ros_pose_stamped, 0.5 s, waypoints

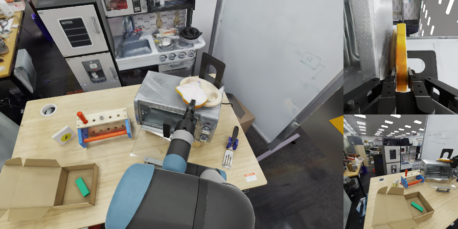R 558 -232 288, 79 -60 -10, 8 -6 100, 17. Camera 162 11 914, 51 -20 -84, -35 -94 0
pose: {position: {x: 0.5581, y: -0.2321, z: 0.2884}, orientation: {x: 0.663, y: 0.331, z: 0.298, w: 0.602}}
gripper: {position: 0.0173}

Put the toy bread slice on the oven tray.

pose: {position: {x: 0.5552, y: -0.2257, z: 0.3084}, orientation: {x: 0.664, y: 0.331, z: 0.297, w: 0.601}}
gripper: {position: 0.0000}
